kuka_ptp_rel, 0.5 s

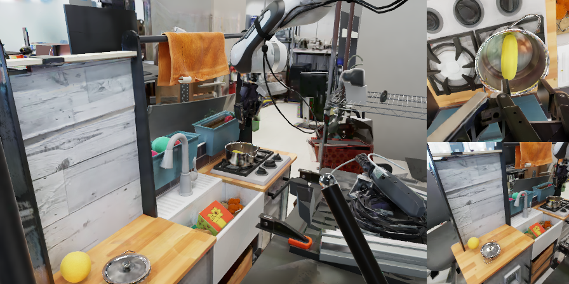R joints -28 53 -3 -78 8 142 -26, 668 -382 295, 15 -4 -99, 17 99 -1, 39. Camera 119 684 638, 51 -80 -32, -84 -54 0

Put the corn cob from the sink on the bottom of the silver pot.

PTP_REL {A1 -0.01, A2 0.00, A3 -0.04, A4 0.03, A5 0.05, A6 -0.01, A7 -0.05}
GRIP(39.0)
